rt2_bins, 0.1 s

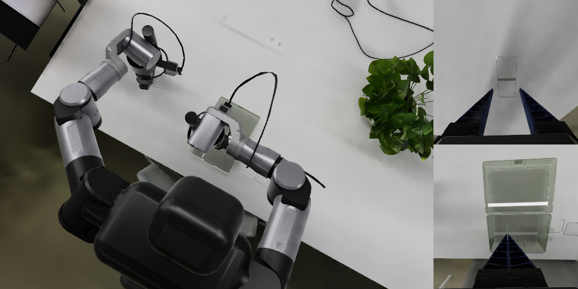R 316 92 80, 14 4 -99, 0 -100 -4, 2. L 413 404 33, 0 -1 -100, -92 -38 0, 62. Camera 108 -56 1491, 14 9 -99, 48 -88 -1

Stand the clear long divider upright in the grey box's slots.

0 128 128 127 128 128 128 255 128 128 127 128 128 128 103
